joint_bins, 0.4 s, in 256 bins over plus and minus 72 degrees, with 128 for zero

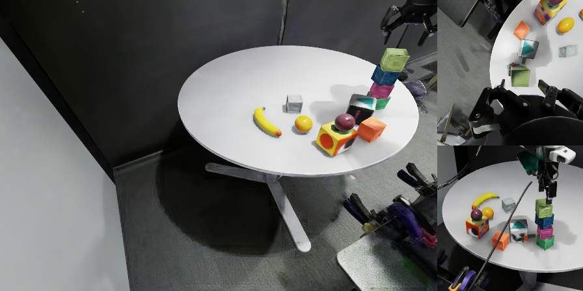R joints -12 14 -13 -115 4 129 19, 536 -250 237, -1 0 -100, 72 69 -1, 88. Camera 147 537 533, 66 -24 -71, -42 -90 -8

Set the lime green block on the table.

128 133 128 126 130 135 127 255
